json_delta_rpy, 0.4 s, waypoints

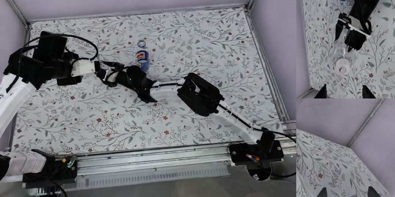R 394 193 89, 53 85 3, 69 -45 57, 53. L 300 238 237, 49 -26 -83, -86 0 -51, 50. Camera -166 30 949, 42 -3 -91, -9 -100 -1

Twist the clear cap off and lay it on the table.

{"right": {"position": {"x": -1.9, "y": 0.9, "z": -0.4}, "rotation": {"roll": -0.3, "pitch": 0.2, "yaw": 0.4}, "grip": 0.47}, "left": {"position": {"x": 21.4, "y": -7.9, "z": -30.5}, "rotation": {"roll": 0.0, "pitch": -0.1, "yaw": 0.1}, "grip": 0.50}}
